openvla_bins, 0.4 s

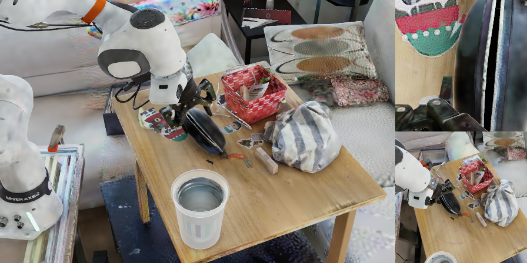R -2 -25 1243, 29 59 75, 81 -57 14, 73. Camera 867, -1 -75 -66

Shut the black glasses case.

125 123 121 128 128 128 255
